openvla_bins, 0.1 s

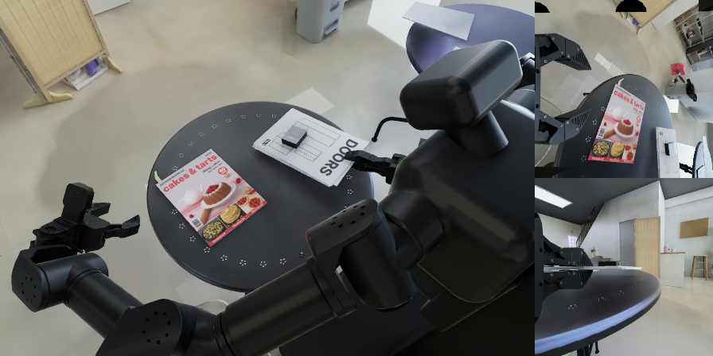R 247 -62 1152, -90 -27 35, 11 62 77, 5. L -366 91 962, 16 -16 97, 93 36 -9, 76. Camera 981, 0 -57 -82

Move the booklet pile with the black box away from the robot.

126 126 131 130 136 132 0 128 128 128 128 128 128 179
